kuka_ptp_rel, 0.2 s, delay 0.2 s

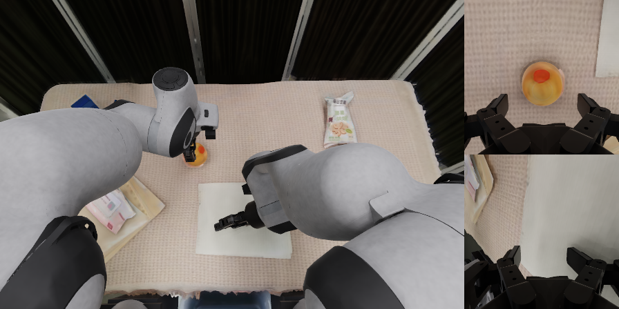R joints 16 14 5 -157 90 136 -123, 266 -17 31, -16 70 -69, 16 -67 -72, 60. L joints -27 17 8 -131 -5 148 29, 505 84 94, 0 0 -100, -100 -2 0, 85. Camera 162 -36 873, 37 0 -93, -1 -100 0

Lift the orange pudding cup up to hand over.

R: PTP_REL {A1 -0.97, A2 -0.53, A3 -1.05, A4 -0.93, A5 -1.45, A6 -0.63, A7 -0.60}
R: GRIP(59.8)
L: PTP_REL {A1 0.27, A2 1.74, A3 -0.28, A4 0.05, A5 -0.57, A6 1.75, A7 0.49}
